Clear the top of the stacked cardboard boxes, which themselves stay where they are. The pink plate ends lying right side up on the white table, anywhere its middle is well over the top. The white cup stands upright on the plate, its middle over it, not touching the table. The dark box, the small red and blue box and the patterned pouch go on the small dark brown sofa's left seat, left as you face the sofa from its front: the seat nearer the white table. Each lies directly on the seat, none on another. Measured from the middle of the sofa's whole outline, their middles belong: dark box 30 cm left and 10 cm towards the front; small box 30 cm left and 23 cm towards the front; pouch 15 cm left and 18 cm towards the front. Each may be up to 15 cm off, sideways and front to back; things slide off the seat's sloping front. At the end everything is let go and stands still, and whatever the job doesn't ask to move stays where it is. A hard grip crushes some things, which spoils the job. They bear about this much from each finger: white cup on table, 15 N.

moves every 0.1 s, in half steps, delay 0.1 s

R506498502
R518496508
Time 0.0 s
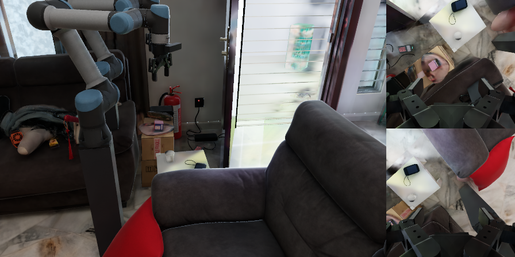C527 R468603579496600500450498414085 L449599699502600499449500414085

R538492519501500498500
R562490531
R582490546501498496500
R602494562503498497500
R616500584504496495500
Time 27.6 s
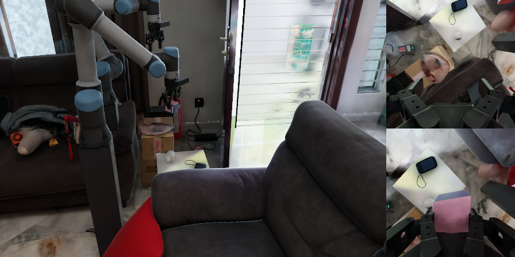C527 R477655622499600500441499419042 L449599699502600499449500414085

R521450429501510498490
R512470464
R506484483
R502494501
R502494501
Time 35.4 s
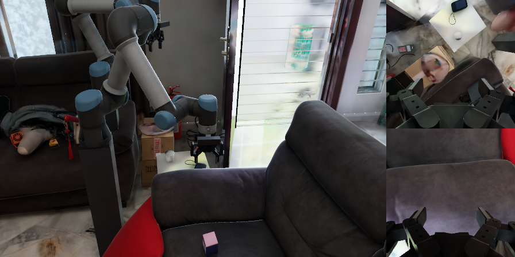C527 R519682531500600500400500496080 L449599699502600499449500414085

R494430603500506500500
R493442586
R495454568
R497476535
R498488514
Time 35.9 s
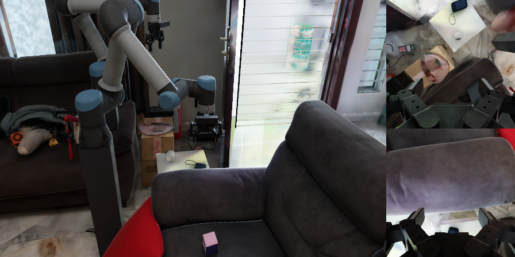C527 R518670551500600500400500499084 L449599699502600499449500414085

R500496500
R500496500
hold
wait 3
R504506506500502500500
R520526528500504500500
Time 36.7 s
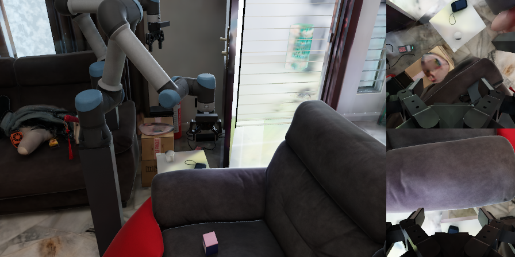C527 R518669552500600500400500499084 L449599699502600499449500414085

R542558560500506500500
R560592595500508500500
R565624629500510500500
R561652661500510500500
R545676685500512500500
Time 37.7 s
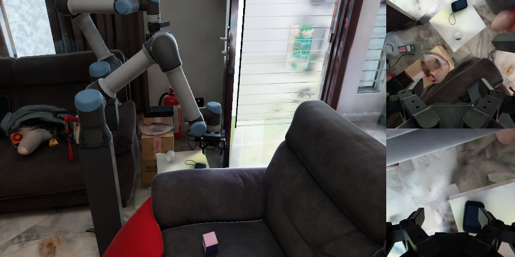C527 R529730616500600500401500514084 L449599699502600499449500414085

R417656631500508500500
R429622597500506500500
R450578557
R477538524
R492512504
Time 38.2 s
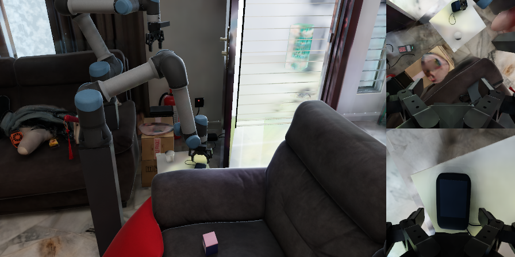C527 R515758641500600500402500520084 L449599699502600499449500414085

R498504499
R498504499
R498504499
R498504499
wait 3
R500514500500502500500
R500526500
R500528500
R498528499
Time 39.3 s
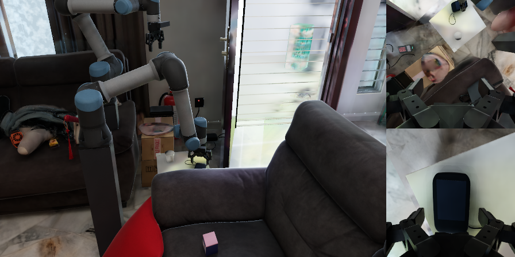C527 R514762641500600500402500521084 L449599699502600499449500414085

R500530500
R500534500
R500532500
R500532500
R500534500
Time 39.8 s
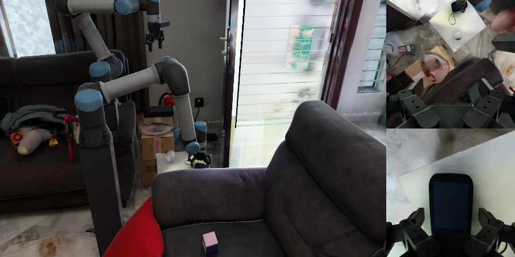C527 R514769641500600500402500521084 L449599699502600499449500414085

R500528500
R500516500498500499460
R500506500498500499460
R500502500500502500460
R500500500500502500460
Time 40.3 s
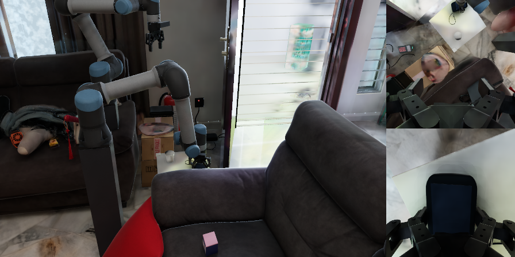C527 R514773641500600500402500521068 L449599699502600499449500414085

R500502500500500500460
R498502499499500502460
hold
hold
hold
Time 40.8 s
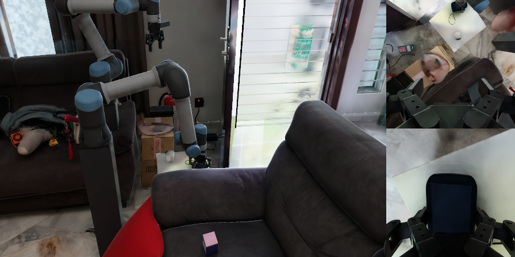C527 R514773641500600500402500521069 L449599699502600499449500414085

hold
R499472497
R499442497
R502400488500504500490
R507382479500508500490
R511368466498514499490
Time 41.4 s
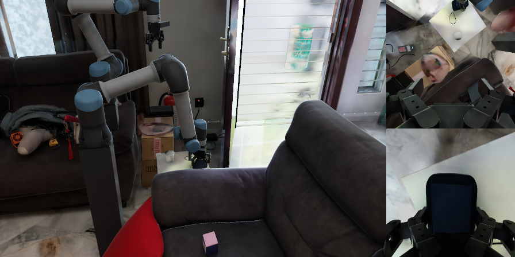C527 R514762640499600499403499522068 L449599699502600499449500414085

R515370461498516499490
R514370456498518499490
R514370456500516500490
R515370454500516500490
R515370454501516498490
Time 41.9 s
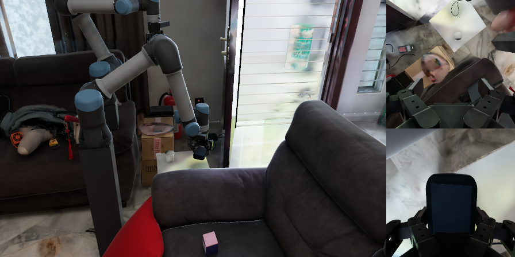C527 R516733630498600499406499534068 L449599699502600499449500414085

R514370456499518497490
R514370456498518499490
R514370456498518499490
R513370454500518500490
R510370455500518500490
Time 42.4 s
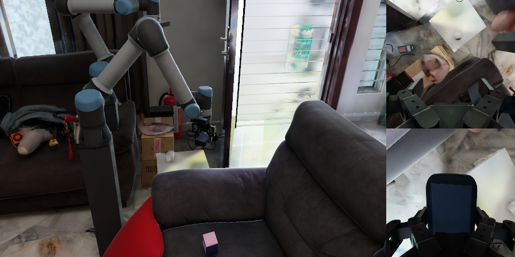C527 R519705620498600498411499546068 L449599699502600499449500414085

R510370455500516500490
R510370455498516499490
R512370456498516499490
R513372454498518499490
R512372456498518499490
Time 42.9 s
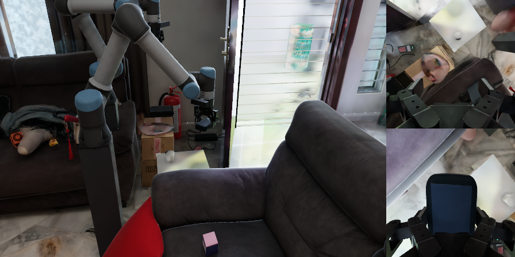C527 R521676610497600497418499557068 L449599699502600499449500414085

R510392461498514499490
R510410470498512499490
R506450483501506498490
R504474493
R503494499
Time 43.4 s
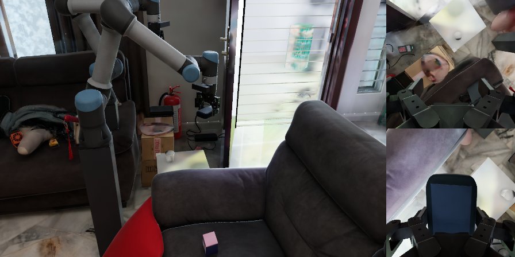C527 R522657604497600497424499565068 L449599699502600499449500414085

R503494499
R501496498
R501496498
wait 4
R514506488500502500490
R552522450499510502490
R604552389497520501490
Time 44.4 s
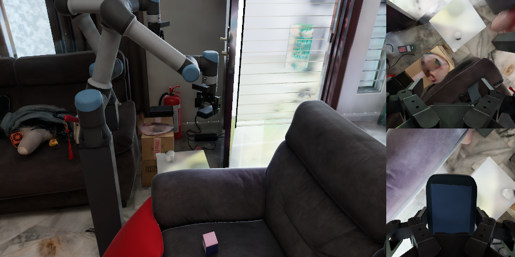C527 R524657602497600497424500566068 L449599699502600499449500414085

R642586321497532501490
R658620259497540501490
R601588331499528502490
R588608299499528504490
R577638245499534504490
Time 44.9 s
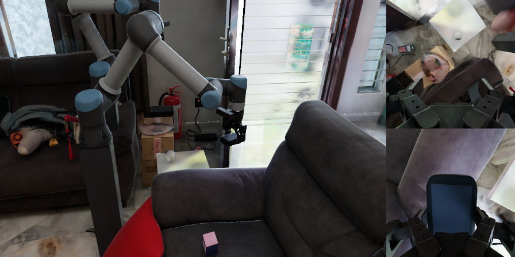C527 R552676563496600497442500581068 L449599699502600499449500414085

R565622275499530504490
R530632272499532502490
R506652248499534502490
R501634277499530502490
R475626307499526504490
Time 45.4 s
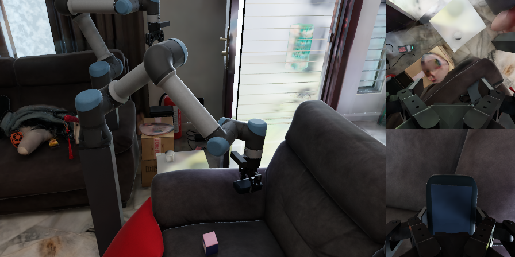C527 R562707506493600497465500594068 L449599699502600499449500414085

R459624316499526504490
R444646290499530502490
R455594374501518503490
R476546446502506501490
R493516489
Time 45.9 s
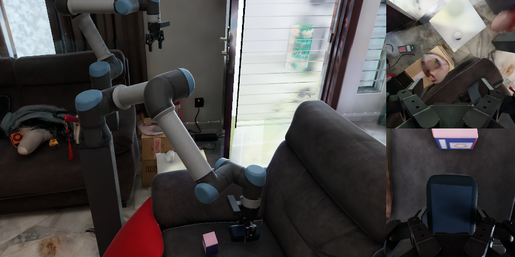C527 R554730469492600498482500598068 L449599699502600499449500414085

R499508502
R499506504
R499506504
R499504504
hold
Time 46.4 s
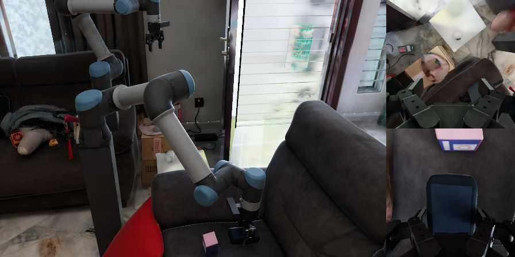C527 R553732469492600499482500598068 L449599699502600499449500414085

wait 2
R500514500
R500526500
R500534500
R500532500498502499490
R500520500
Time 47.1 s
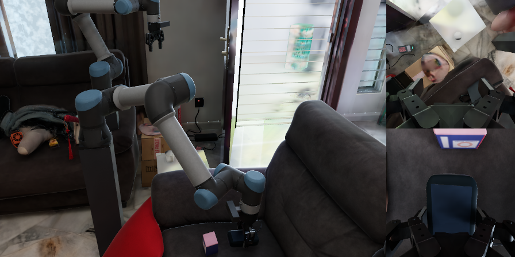C527 R553736469491600499482500598068 L449599699502600499449500414085

R500520500
R500524500
R500532500
R502528501
R503516499499500502517
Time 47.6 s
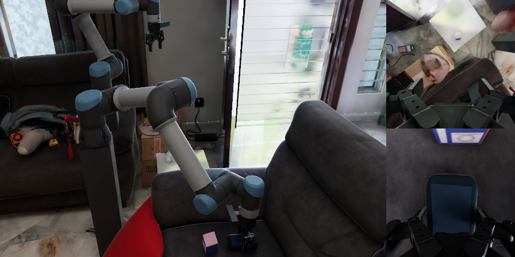C527 R553742469492600498483500599068 L449599699502600499449500414085

R501506498499500502517
R498502499499500502517
R498502499500500500513
hold
hold
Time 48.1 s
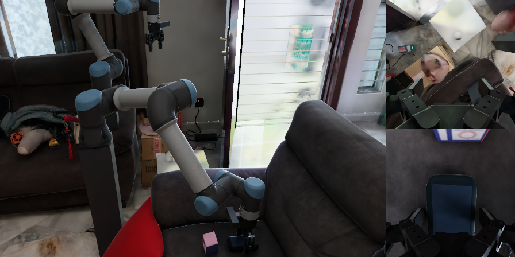C527 R553743469491600498483500599085 L449599699502600499449500414085

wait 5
R500472500
R499444502
R491410522500490500500
R481398544500480500500
R471402575501468498500
R467414588501462498500
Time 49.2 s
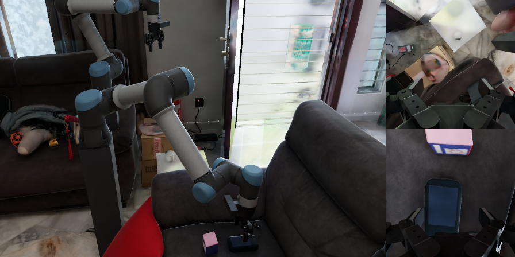C527 R550729475491600498475499597085 L449599699502600499449500414085

R463422600503458499500
R463420600503458499500
R462420599503458499500
R462420599501458496500
R463422600501456498500
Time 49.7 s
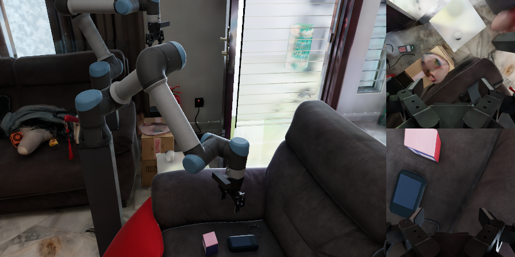C527 R541713497491600497446497584085 L449599699502600499449500414085

R463422600501456498500
R463422600501456498500
R461422601503458497500
R463422601503458497500
R461424601503458499500
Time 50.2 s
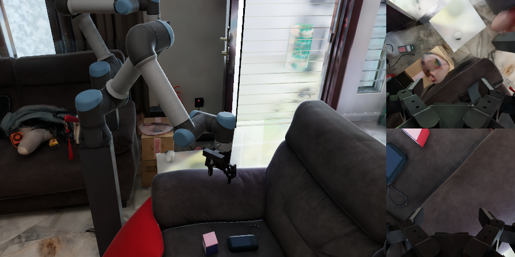C527 R531697520493600497421497561085 L449599699502600499449500414085

R468436584501464498500
R474448567501472498500
R488470536501486498500
R497482516
R503494503
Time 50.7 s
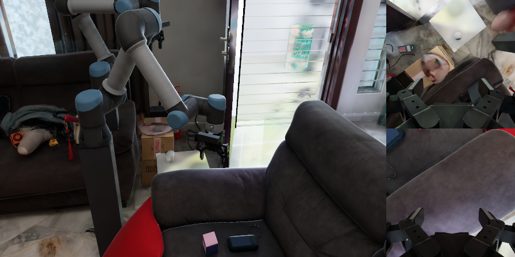C527 R525687535495600496409497542085 L449599699502600499449500414085

R501494503
R502494501
R502494501
R502496501
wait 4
L504504501
L517514506500502500500
L534530513500506500500
L552548521500510500500
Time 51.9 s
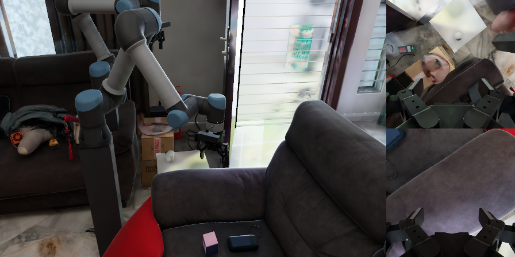C527 R525686535495600496409497542085 L451600700502600499448500415085

L565568532500514500500
L576586546502516501500
L580606559502518501500
L579624574502520501500
L572642589500522500500
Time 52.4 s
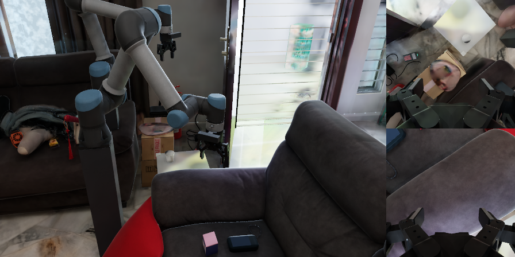C527 R525686535495600496409497542085 L467618709502600500438501421085

L561656604500524500500
L542672617499526502500
L522684625501526503500
L498692630501528503500
L473696630502528501500
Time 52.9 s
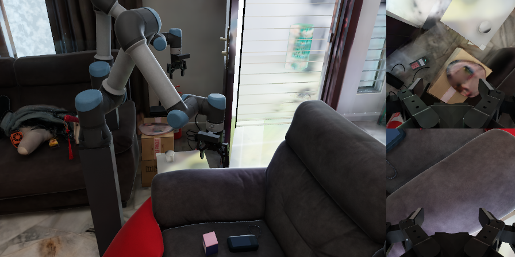C527 R525686535495600496409497542085 L478655735501600500424501435085

L446696628500528500500
L424694618500526500500
L402686607499526502500
L386678591501526503500
L375664575501526503500
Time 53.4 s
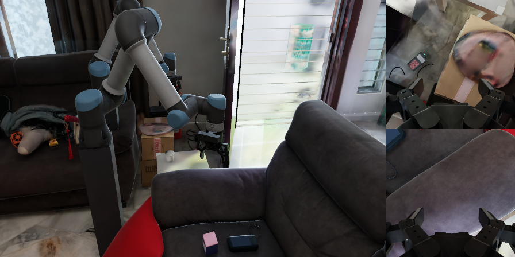C527 R525686535495600496409497542085 L463699762501600500412501453085

L370650559499524502500
L368632543499522502500
L375614529500520500500
L384596515500518500500
L399578507500514500500
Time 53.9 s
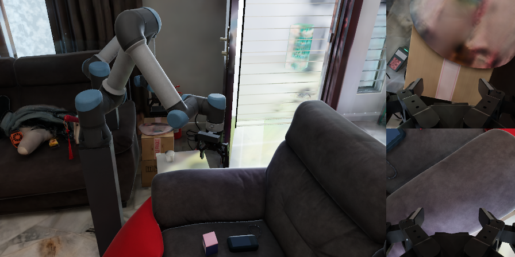C527 R525686535495600496409497542085 L435730773500600500405501470085

L416562500499512502500
L437544499499508502500
L461528498499506502500
L482512498
L494504498
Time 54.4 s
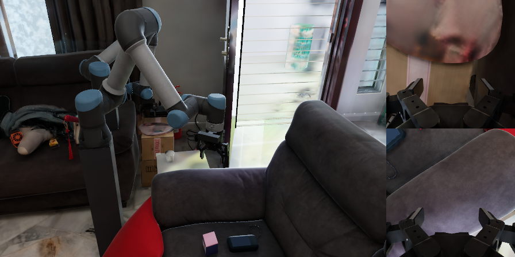C527 R525686535495600496409497542085 L420741774500600500403500477085

hold
hold
hold
L498512499500498500465
L497524497501498498465
L497534495501498498466
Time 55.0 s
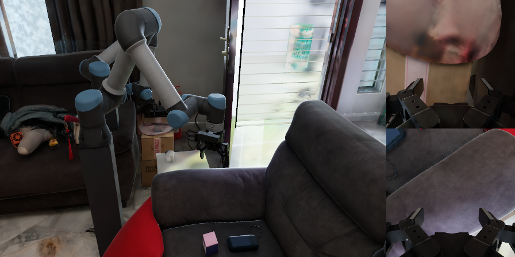C527 R525686535495600496409497542085 L420742774500600500403500477077

L499534496500498500480
L501530498498498499494
L503530499
L503532499
L502526501
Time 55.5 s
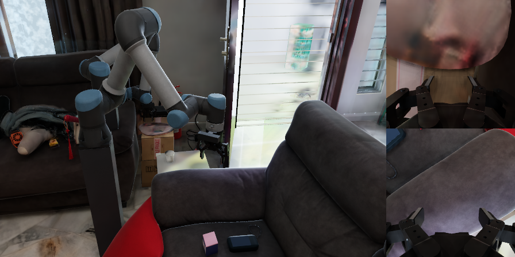C527 R525686535495600496409497542085 L419749773500600500403500476050

L508514490
L513504479
L518500470
L517500472
L517500472
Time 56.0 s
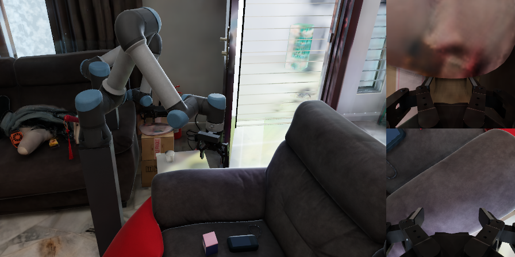C527 R525686535495600496409497542085 L421752769501600500403500476050

L518502470
L518502470
L518502470
L516500470
L516500470
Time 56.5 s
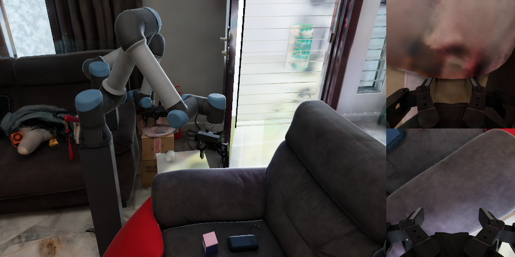C527 R525686535495600496409497542085 L425752763501600500403501476050

L516500470
L516502470
L513474481
L509448492499500502500
L532422485497498516509
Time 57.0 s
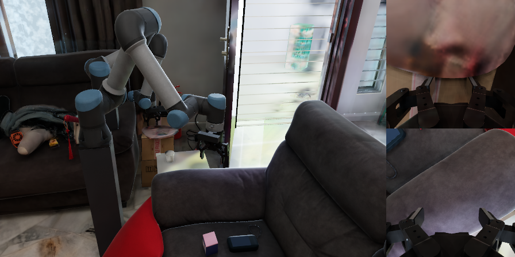C527 R525686535495600496409497542085 L429749758500600500403500476050

L558416470493498527509
L578410460491498533516
L580410461491498533508
L581412459491498533515
L583410460491498533508
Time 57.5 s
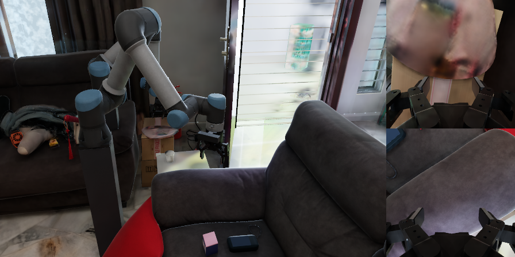C527 R525686535495600496409497542085 L441731750478597493406477475066

L582412461492498531515
L582410461492498531508
L567426467494498525511
L555440472493498521500
L530468485497498510500
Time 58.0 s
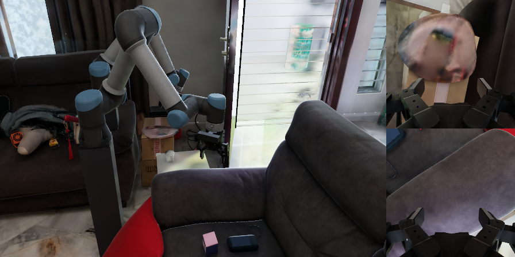C527 R525686535495600496409497542085 L457713742455588487415453476083

L517484493
L504496499
L506496500
L504496499
L504498499
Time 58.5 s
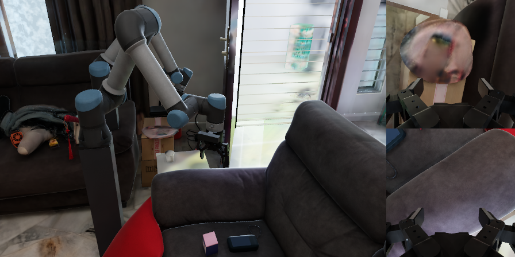C527 R525686535495600496409497542085 L460710741452587486417450476085

hold
hold
hold
hold
L502502501499500502500
L510508501498500506500
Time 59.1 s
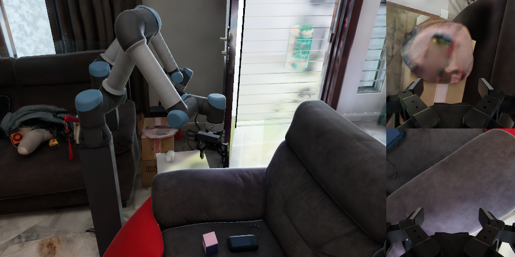C527 R525686535495600496409497542085 L460710741452587486417450476085

L522518503497502510500
L534530505495502515500
L542540505494502519500
L548550507494500523500
L551558506493500527500
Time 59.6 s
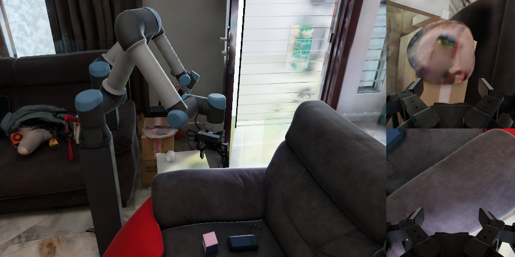C527 R525686535495600496409497542085 L467715742444581484422442478085

L549564505492500531500
L547566505489500532500
L541568503489500532500
L535570501489500534500
L525570500491500535500
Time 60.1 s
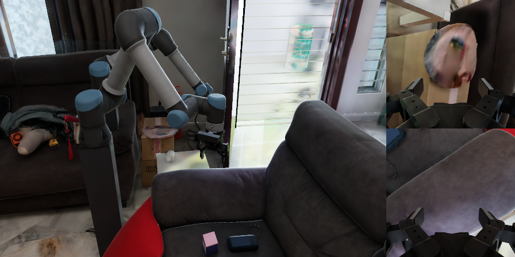C527 R525686535495600496409497542085 L479728743427565479438424482085

L517566499491500535500
L509562497491500533500
L502558494489500532500
L494552492490500530500
L490544492491500527500
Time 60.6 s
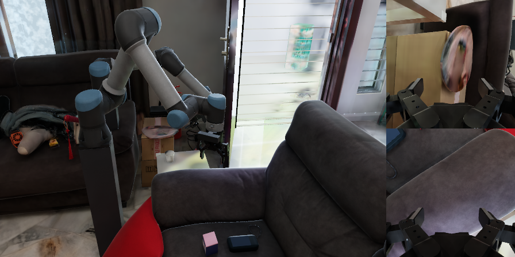C527 R525686535495600496409497542085 L483741743413542475459409488085

L488536492494500523500
L485530493496500520500
L485522493495500515500
L489516496497500510500
L492510498
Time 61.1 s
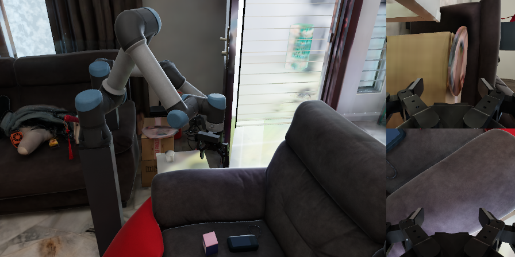C527 R525686535495600496409497542085 L482747741408527473474404492085

L494506498
L494504498
L494504498
L496504501
L496504501
hold
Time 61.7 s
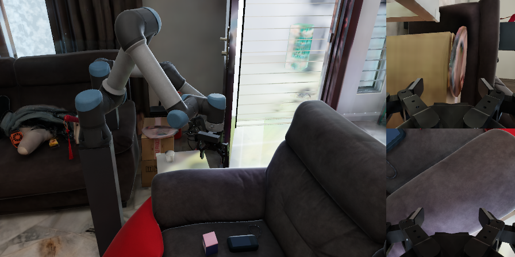C527 R525686535495600496409497542085 L481748741407526473475403492085

hold
hold
hold
L489500494500498500479
L478500489500496500479
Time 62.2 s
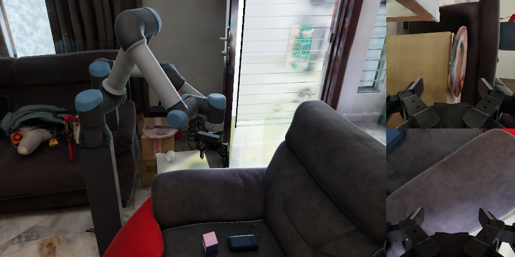C527 R525686535495600496409497542085 L481748741407526473475403493084

L473500485500492500480
L479498487500492500494
L479496487500492500481
L479494487501494498481
L477494486501492498481
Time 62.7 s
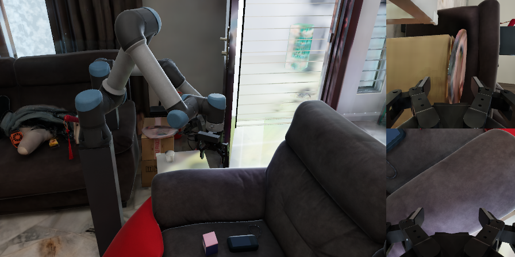C527 R525686535495600496409497542085 L474749738408525469477403492057

L485494489501494498500
L496494494501496498460
L504492499501498498460
L506492502501498498460
L506494502501500498470
